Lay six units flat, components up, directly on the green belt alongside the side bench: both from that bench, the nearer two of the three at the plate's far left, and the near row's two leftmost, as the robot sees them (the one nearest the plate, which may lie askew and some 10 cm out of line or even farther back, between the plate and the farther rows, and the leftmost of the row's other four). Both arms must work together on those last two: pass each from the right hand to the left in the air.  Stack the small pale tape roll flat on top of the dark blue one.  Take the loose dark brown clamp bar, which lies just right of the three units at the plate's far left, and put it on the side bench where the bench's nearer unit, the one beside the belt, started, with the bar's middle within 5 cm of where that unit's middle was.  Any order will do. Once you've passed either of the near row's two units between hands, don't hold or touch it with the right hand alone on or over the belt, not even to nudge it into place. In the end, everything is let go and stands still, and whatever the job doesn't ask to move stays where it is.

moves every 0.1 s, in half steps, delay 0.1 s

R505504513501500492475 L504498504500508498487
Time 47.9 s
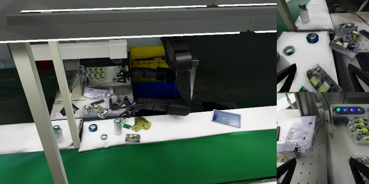C534 R454782713407535491491501600099e573780734 L464784597408538491491503600099e584780597

R510506521500500482475 L505494507502516498487
R516504548503500470486 L509484507500530496492
R520498570506500462500 L515478507497542494500
R522494588508500457500 L520474506494552495500
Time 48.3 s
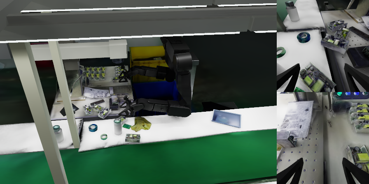C534 R458788718417555491490501600073e572779738 L465784601409541508509500600086e585778589

R524494593507500450500 L521472510495556493500
R520494586506502454500 L520476506491556491500
R513494578508502461500 L513472511493558493500
R509502553503500470500 L511482507493556493500
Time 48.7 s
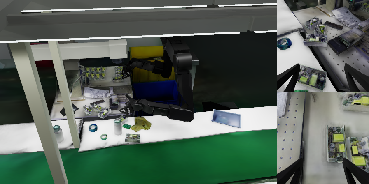C534 R465789735442582495491499600074e566775751 L471779606423546543549500587086e583769568

R504506541502502480500 L512490503491556491500
R502506520499502490500e488480539 L512492505489556489500
R497502506e493480537 L510488503487554491500
L510488505489554493500
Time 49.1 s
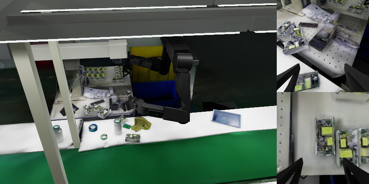C534 R466789742452588497492499600074e563771758 L476775611450552569582501558086e571757553

R501508492 L512490505489556493500
R501508488 L508490503489548493500
R503508490e496486522 L504490500490542495500
R503506492e495482528 L502494498494530495500
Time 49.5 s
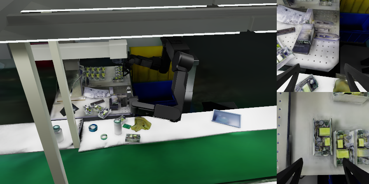C534 R465788743452588498491498600074e562770761 L480773614479559578597502525086e556748546

R504504502 L494498495494516495500
R502502502 L497500492496506498500
L495498491
L495498491
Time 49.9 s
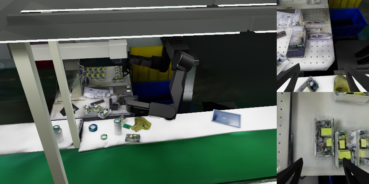C534 R465789742453588497491499600074e561768764 L482772616494561579600501507086e548743545

L495498491
R502502496 L495498491
L495498491
L495498493
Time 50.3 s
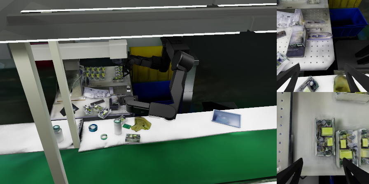C534 R465789741453588496491499600074e562768764 L482772615494562579600501508086e548743545

L496498498
hold
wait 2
R492512499
R488524499
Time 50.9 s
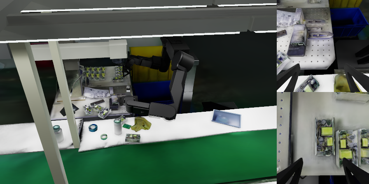C534 R465789741452588496491499600074e562768764 L481772615493562578600501508086e548742545

R488532499
R490522497e487492509
R490516497e487490513
R488512499
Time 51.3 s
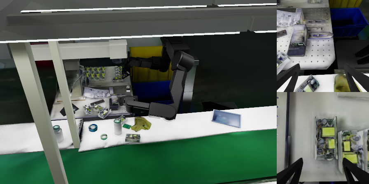C534 R464794741453588496491500600074e561767765 L481772615493562578600501508086e548742545

R486510503
R486510499
R484510499
R486510497e483494506
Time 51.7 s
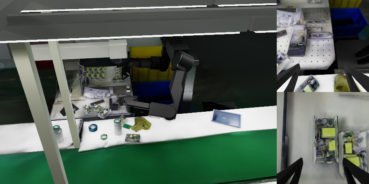C534 R464796741453588496491499600074e560766766 L481772615493562578600500508086e548742545

R488506497e485494507
R492500499
R489494505
R490494503
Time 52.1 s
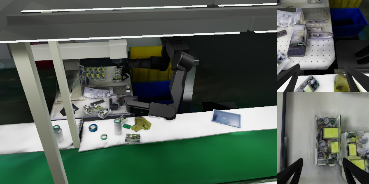C534 R463798740454589496490500600074e559766767 L481772615493562578600500508086e548742545

R490494503
R490494503
R492494503
R496498502
hold
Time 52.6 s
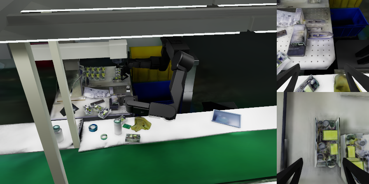C534 R462798740453588496491500600074e559766767 L481772615493562578600500508086e548742545

hold
R498500500
R496504500
R494508499
R494512497
R494514495
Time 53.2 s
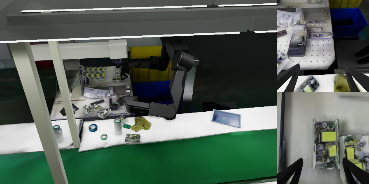C534 R461798741453588496491500600074e558766767 L481772615493562578600500508086e548742545

R496516496
R497518494e489496505
R497522494e490496503
R501516494
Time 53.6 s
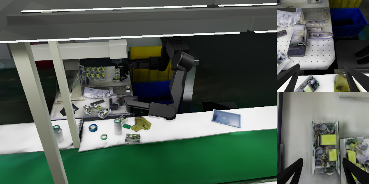C534 R459800741452588496491499600074e557766766 L481772615493562578600500508086e548742545

R500504500
hold
hold
R499500506500500498479
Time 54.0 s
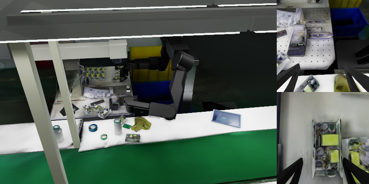C534 R459802741453588496491499600074e557766766 L481772615493562578600500508086e548742545

R499500514500500498479
R499500514502500500460
R499502508500500500460
R502502504500500500460
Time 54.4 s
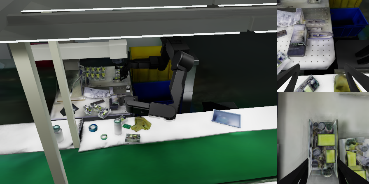C534 R459802742453588497491499600049e556765768 L481772615493562578600500508086e548742545

R502502504500500500460
R502502502500500500460
R502492502
R502480502
R502470500
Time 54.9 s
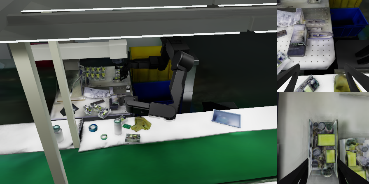C534 R459802742453588496491499600049e556765768 L481772615493562578600500508086e548742545

R500462500
R494446497
R492432499499500506490
R489404493499498508490e477472530
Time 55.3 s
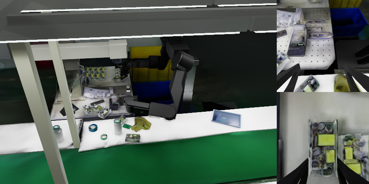C534 R461798742457590497491499600049e555763769 L481772615493562578600500508086e548742545

R487384487499494510490e468464539
R492394459503478512490
R501420426499470510490
R517460385498456504490e463480513
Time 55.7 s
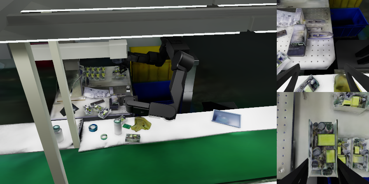C534 R460781740456589495486499599049e551758775 L481772615493562578600500508086e548742545

R521476363499444506490e455478510
R525482358503438506490
R525484356498440504490
R524486350496440504490e428492475
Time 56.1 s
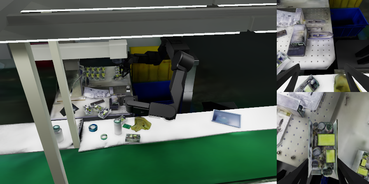C534 R464779720459589482456498590049e544755775 L481772615493562578600500508086e548742545

R525488344496438504490e417490468
R528488350500438504490
R526492352498442502490
R526498348496440500490e406492431
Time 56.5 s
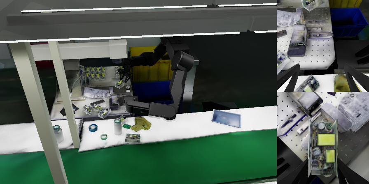C534 R469778689471589465420498560049e528754768 L481772615493562578600500508086e548742545

R524498354498442500490e398478428
R519498361502442502490
R524498354498442500490
R525500366498448498490
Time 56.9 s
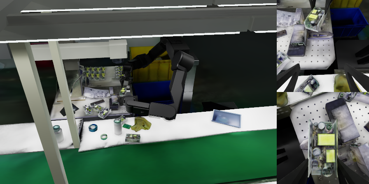C534 R474779661489589456402498522049e510751754 L481772615493562578600500508086e548742545

R518500387500456500490e422460412
R507500422500470500490e437454440
R503500450504478502490
R505500472500490500490
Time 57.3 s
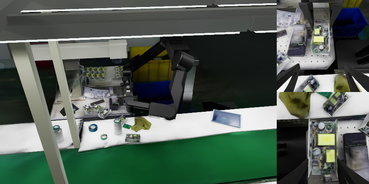C534 R477779642501589454400499494049e498746739 L481772615493562578600500508086e548742545

R508498481
R507494489
R507494489
R507494489
R507494489
R507494491
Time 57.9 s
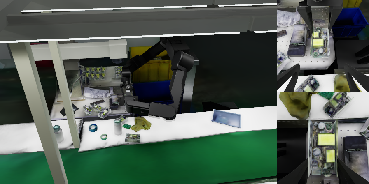C534 R477779640503589455400499492049e496745737 L481772615493562578600500508086e548742545

R505496494
R502496498
hold
L497508508
L495514516
L494522522
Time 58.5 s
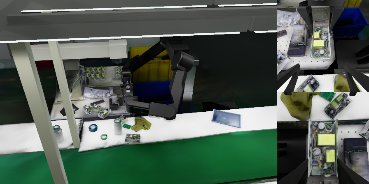C534 R478779640503589454400499492049e496745737 L481772615493562578600501508086e548743545

L493524530
L497524532
L497524528
L501526530e497514514
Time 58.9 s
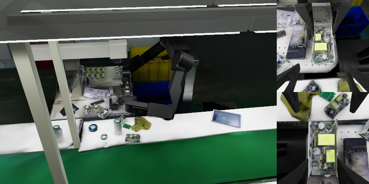C534 R478779640503589454400499492049e496745737 L479775619493563577600502508086e546746549

L503530530e499514514
L510530527
L505524529
L508520521
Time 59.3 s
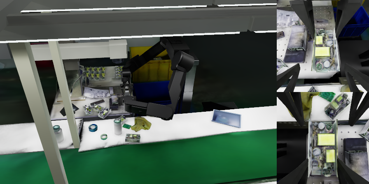C534 R478779640503589454400499491049e496745737 L478778623492563578600502509086e545748551

L507514511
L508510503
L506510503
L506510503
L506510503
L506508505
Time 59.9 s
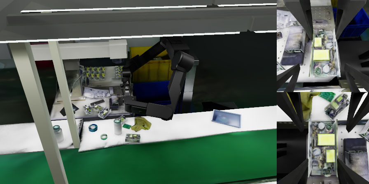C534 R478779639503589454400499491049e496745737 L479780625493562578600501508086e545749552

L504506504
hold
hold
hold
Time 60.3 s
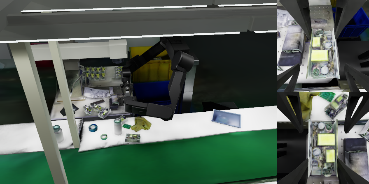C534 R478779639503589454400499491049e496745737 L479781626493562578600501508086e545750553

hold
L500498500500500500460
L500500500500500500460
L500500500500500500460
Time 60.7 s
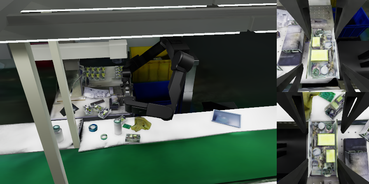C534 R478779639503589454400499491049e496745737 L479781626493562578600500508073e545750553

L500500500500500500460
L500500500500498500460
L500500500500498500460
L500498500500500500460
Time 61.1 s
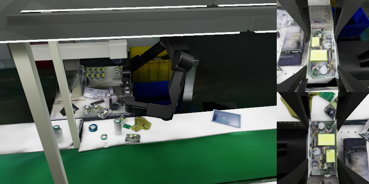C534 R478779640503589454400499492049e496745737 L479781626493562578600500508049e545750553

hold
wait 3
R500500500500500500532
R500500500500500500532
R500500500500500500529
